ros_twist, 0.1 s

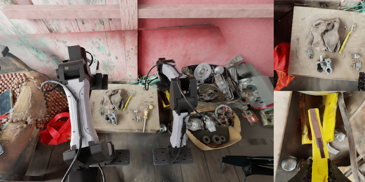R 391 -179 81, -3 -25 -97, 29 -93 23, 20. L 278 214 328, 43 -1 -90, 0 -100 1, 93. Camera -103 36 872, 53 -2 -85, -3 -100 1

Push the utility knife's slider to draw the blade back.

right_twist: {linear: {x: 0.024, y: -0.008, z: -0.141}, angular: {x: 0.01, y: 0.21, z: 0.00}}
right_gripper: {position: 0.000}
left_twist: {linear: {x: -0.004, y: -0.018, z: 0.003}, angular: {x: -0.03, y: 0.00, z: 0.00}}
left_gripper: {position: 0.094}
